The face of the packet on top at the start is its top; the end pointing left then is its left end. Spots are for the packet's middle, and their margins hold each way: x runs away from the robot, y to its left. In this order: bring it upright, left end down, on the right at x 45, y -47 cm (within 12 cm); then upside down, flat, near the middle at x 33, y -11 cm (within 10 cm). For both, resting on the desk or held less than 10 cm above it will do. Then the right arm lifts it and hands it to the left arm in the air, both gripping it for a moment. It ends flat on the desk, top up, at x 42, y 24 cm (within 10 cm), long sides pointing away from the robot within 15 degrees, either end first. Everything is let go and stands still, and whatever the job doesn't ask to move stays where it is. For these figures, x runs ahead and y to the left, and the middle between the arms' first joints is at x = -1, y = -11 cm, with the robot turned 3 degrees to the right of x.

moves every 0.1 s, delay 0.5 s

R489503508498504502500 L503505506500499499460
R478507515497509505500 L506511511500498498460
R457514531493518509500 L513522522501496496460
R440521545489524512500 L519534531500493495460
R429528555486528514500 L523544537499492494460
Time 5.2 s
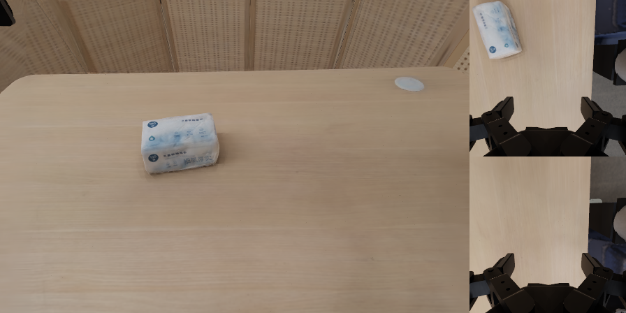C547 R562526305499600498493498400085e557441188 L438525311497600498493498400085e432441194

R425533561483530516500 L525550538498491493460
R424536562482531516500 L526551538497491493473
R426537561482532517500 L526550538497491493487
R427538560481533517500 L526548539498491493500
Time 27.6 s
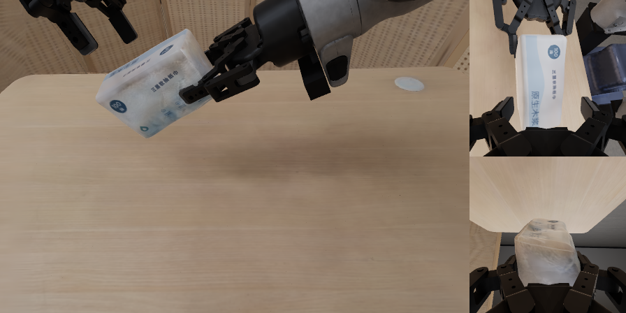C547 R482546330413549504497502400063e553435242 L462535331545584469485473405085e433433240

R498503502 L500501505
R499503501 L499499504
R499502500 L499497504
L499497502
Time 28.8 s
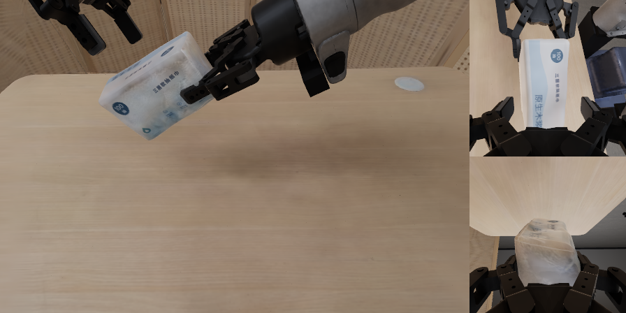C547 R482547331414550501498500400063e553435244 L463536333547583470485473405085e433434243

hold
hold
hold
hold
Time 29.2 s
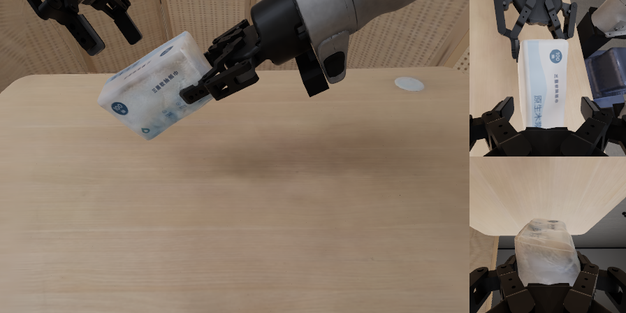C547 R482547331413550501498500400063e553435244 L463536333547582469485473405085e433434243

hold
L503507500
L507514500500499499500
L510519499
L511524498
L510525492
L509523487502498500500
L508519486506496501500
L507515487509494501500
R501501498 L508514488513492501500
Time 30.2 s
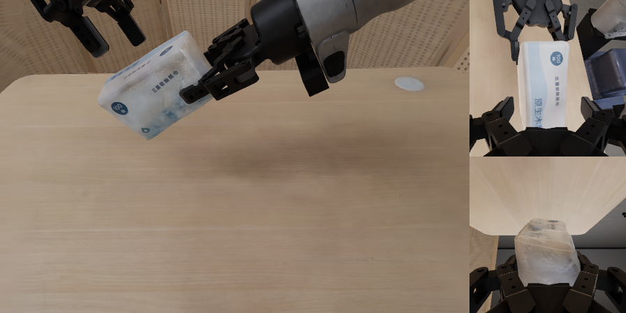C547 R482547331413550501499500400063e553435244 L464537332548582468485472405085e433434244

R501501498 L510514489516491501500
L510514491518490501500
L509514493518490501500
L506511495515491501500
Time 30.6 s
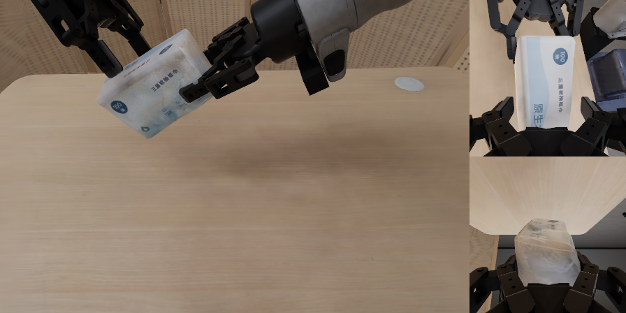C547 R482546331413550501499501400063e553435244 L467543331549582470486474405085e434434243

L503508498513493502500
L499502498509495502500
L497497498506497501500
L498496497504498501460
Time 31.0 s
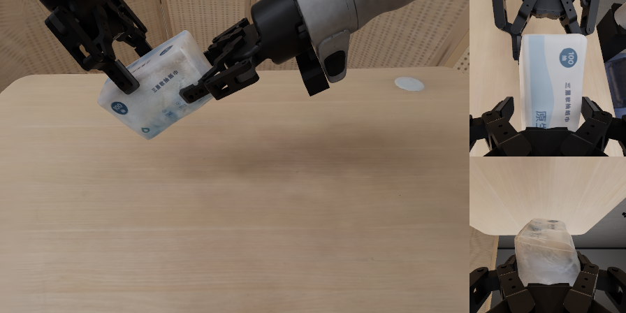C547 R482547331413550501499500400063e553435244 L470547331551585487495488401085e434433237

L498497497504498501460
L498499496503498501460
R496500497 L498500498503498501460
R496499497 L498501499503498501460
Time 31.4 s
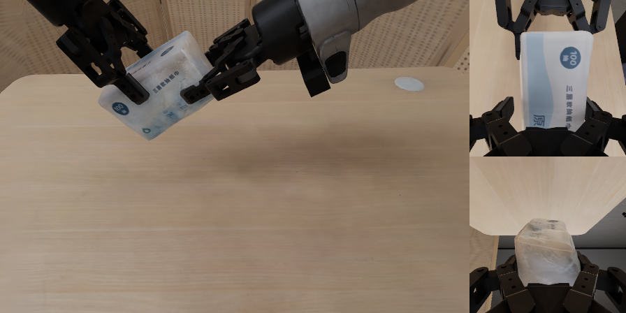C547 R482547331413550501499500400063e553435244 L470549332551586496500496400085e434433232

R496499497 L498501499503498501460
R496499497 L498501499503498501460
R496499498 L498501500503498501490
R497499499
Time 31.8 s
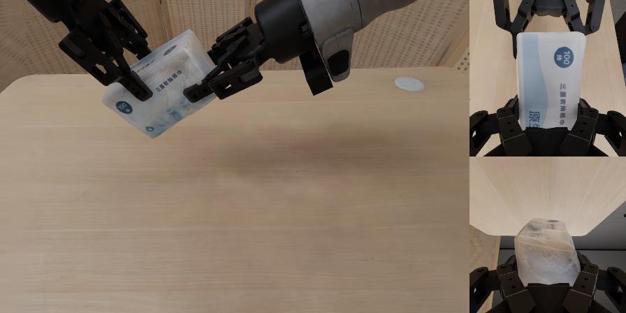C547 R483547332414551503498502400063e553435244 L470548331551586497499497400063e434433231

R498499500 L500501502
L501501503
L501501503
L501501503
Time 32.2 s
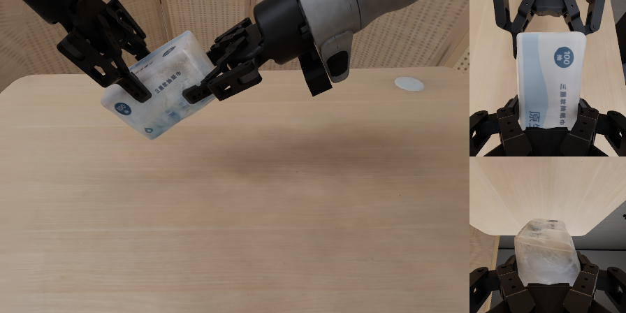C547 R483547331414550502499502400063e553435244 L470548331551586498500497400063e434433230

L501501503
L501501503
L501501503
L501501503
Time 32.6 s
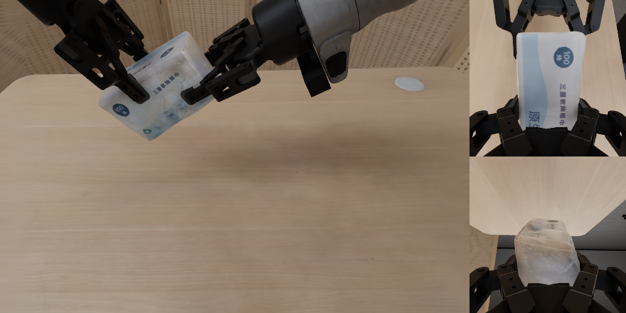C547 R482547331414550502499502400062e553435243 L470548330550586499501498400063e434433229

L501501503
L501501503
R500499501499501500523 L501501503
R500499501499501500523 L502501504
R502498501499501500523 L502501504
R504498502501500500516 L501501503
R517495504505499498500 L500501502
R528490504507498498500
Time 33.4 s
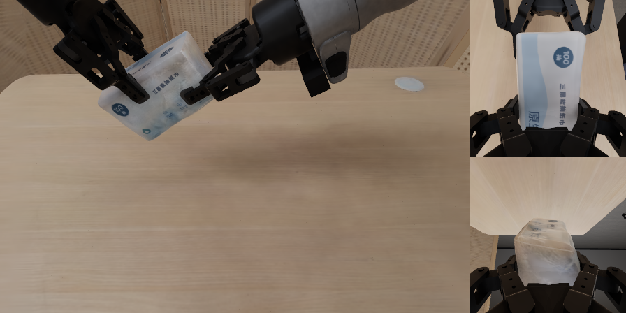C547 R482547331414550501499501400062e553435243 L470548330550586499501498400063e434433228

R542483504507498498500 L487502501497497498490
R555478503507498496500 L473503501495496498490
R563477502508499495500 L452506500487488494490
R566478500508499495500 L437509499479481491490
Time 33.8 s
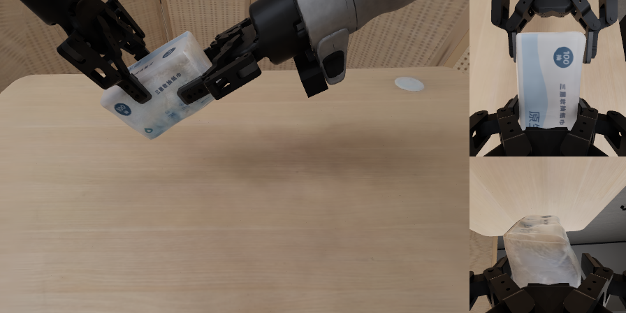C547 R481546330412548500497494400085e553435243 L470548331550587500501500400062e434433228

R558483499508499495500 L435511497472477488490
R549489499507499494500 L439512499469475487490
R534499500507499494500 L448513502467475487490
R523506501507499494500 L454515503467476487490
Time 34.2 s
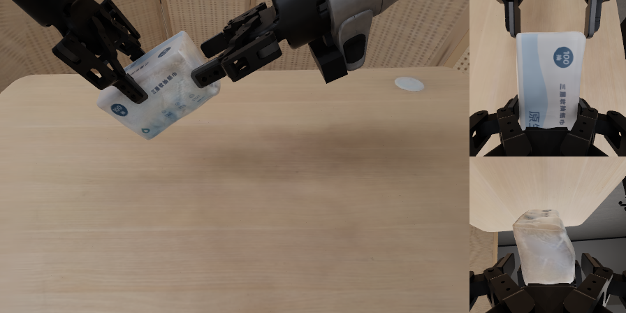C547 R488539331411546499498493400085e555434240 L467548331551586501504499400062e433433229

R517510501507499494500 L458516504466476487490
R516512501507499494500 L460517504467475486490
R516511502507499494500 L462518505467475485490
R515510503507499494500 L462518504467474484490
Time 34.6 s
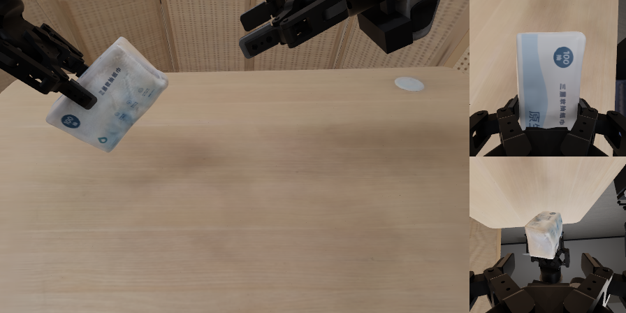C547 R501531330411545499498494400085e558433233 L447551330561579498528476407062e430433235

R514509504507499495500 L463521504468474484490
R511506504507499496500 L463523504468474484490
R507504502505499498500 L464530503468474483490
R503502501503499499500 L465535503468474483490
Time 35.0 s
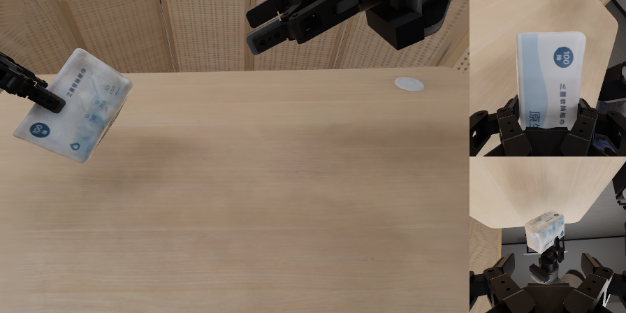C547 R502531330411546499498494400085e558433231 L434556330571570495547448429062e426435248

L469551503472478484490
L474564503475481485490
L485554504482489488490
L494539504488495490490
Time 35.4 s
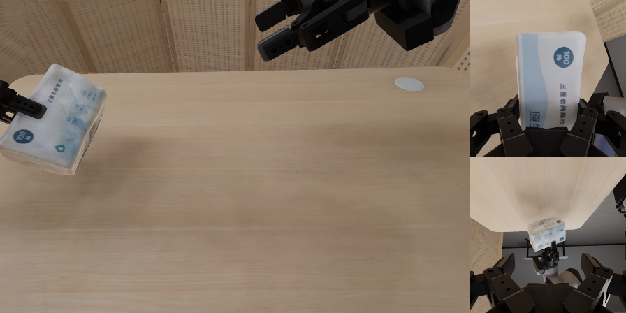C547 R506533330413549501498498400085e558433231 L422563330581559499555425463062e420440261

L500519506493500492490
L503504507497501493490
L503501506498501496490
L503500505498501496490
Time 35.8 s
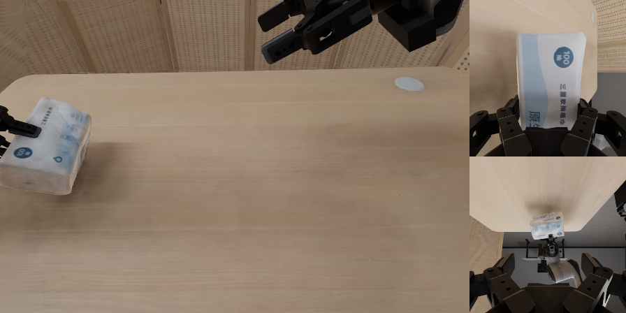C547 R506533330413550501499500400085e558433231 L412578329586551508551414496062e413449274

L503501505498501496490
L503501505498501496490
L503500505498501497523
L503500504498501498523
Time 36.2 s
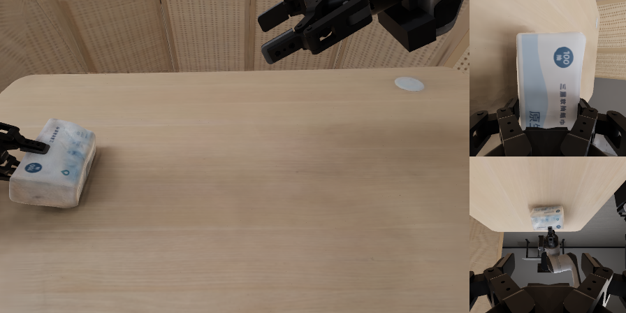C547 R506533330413550501499500400085e558433231 L411586329588548507547412503062e409457282

L501501502498501500523
L499502500499501501516
L494503498499500505500
L490503497499500509500
L485504496499500514500
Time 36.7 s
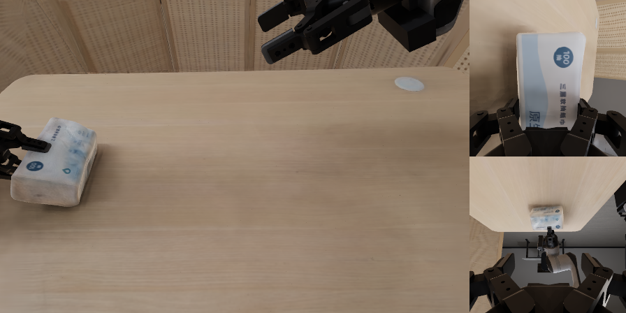C547 R506533330413550501499500400085e558433231 L411586331588547507547412504069e409457283

L483502494498501516500
L480494492498501517500
L477486489498502517500
L470473486498502515500
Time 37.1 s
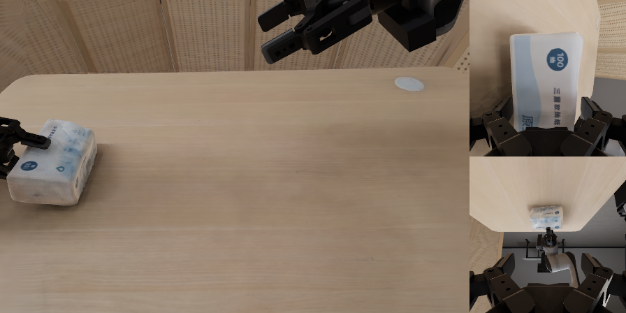C547 R506533330413550501499500400085e558433231 L411587331587548506548412504085e409458284

L466462484498501513500
L466451483498501510500
L467445484499501508500
L475446486499501506500
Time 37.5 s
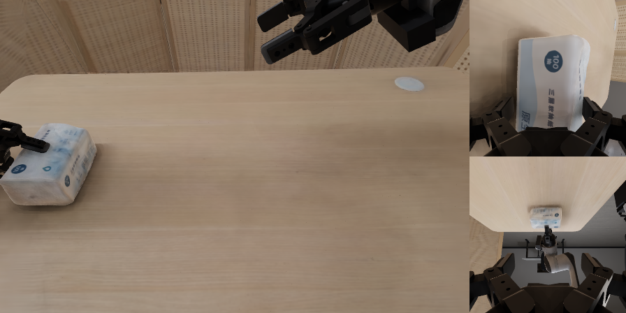C547 R506533330413550501499500400085e558433231 L404591333580560507560420505085e410456282

L481449487499501503500
L490464488
L496478488
L500489488
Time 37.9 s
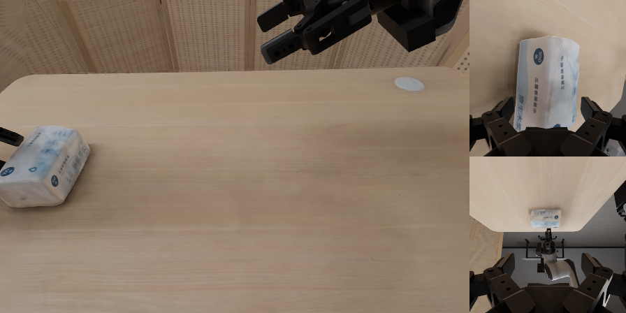C547 R506533330413550501499500400085e558433231 L393582332573568506568427506085e411451277

L502494487
L502494490
L502494493
L503494495
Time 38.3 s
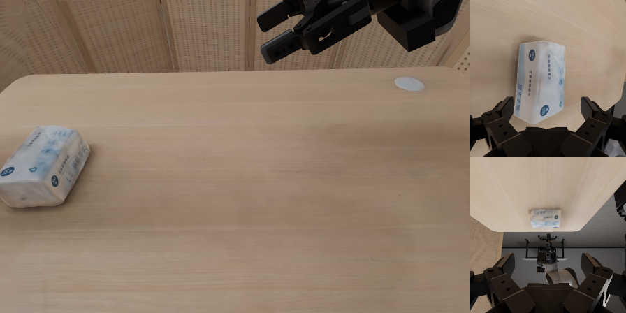C547 R506533330413550501499500400085e558433231 L388571332572569507569428506085e412447271

L504496497
L504499498
L503501499
L501502500
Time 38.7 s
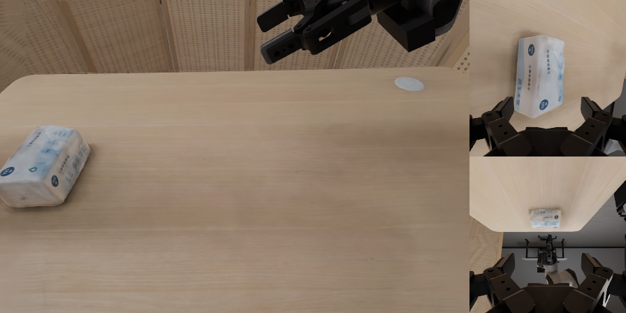C547 R506533330413550501499500400085e558433231 L388570330572570504569428507085e412446270

L499503500
L498503501
L497502501
L498502502
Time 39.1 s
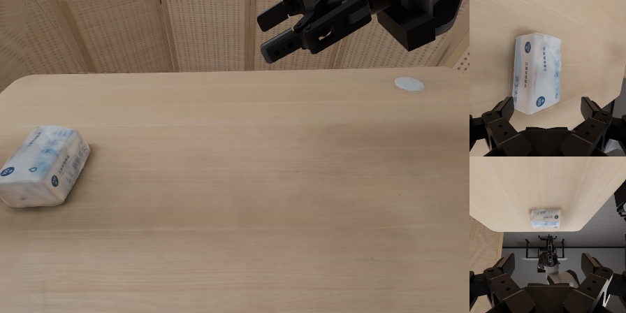C547 R506533330413550501499500400085e558433231 L388568329572570504569428506085e413445268

L498502501
L499501501
hold
hold
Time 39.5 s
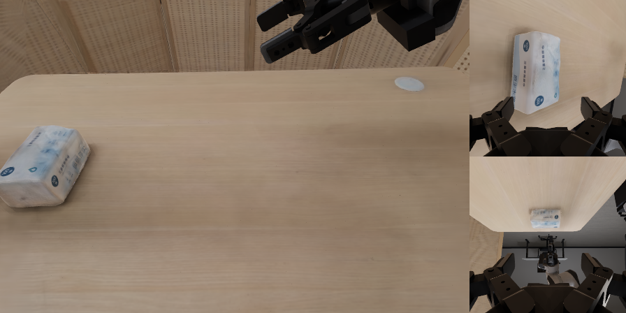C547 R506533330413550501499500400085e558433231 L389568329572570504569428506085e413445268

hold
hold
hold
hold
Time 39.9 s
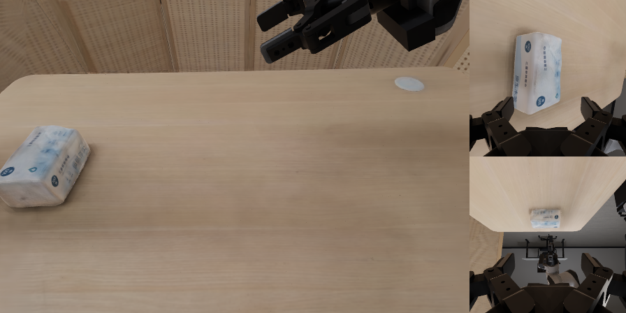C547 R506533330413550501499500400085e558433231 L388569329571570504570429507085e413445268

hold
hold
hold
hold
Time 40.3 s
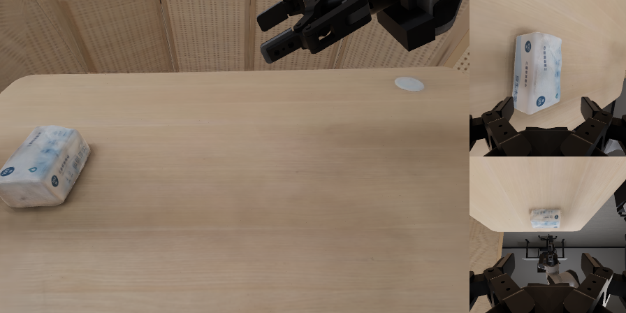C547 R506533330413550501499500400085e558433231 L388569329571570504570429507085e413445268

hold
hold
hold
hold
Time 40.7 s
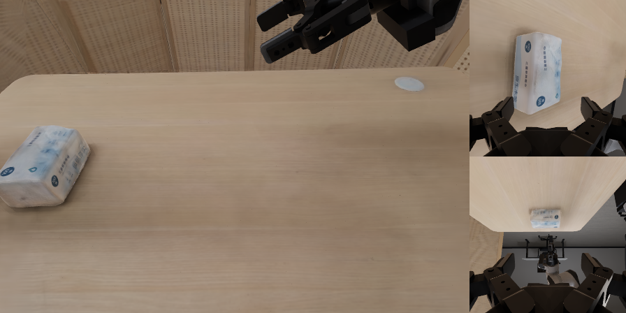C547 R506533330413550501499500400085e558433231 L388569329571570504570429507085e413445268

done
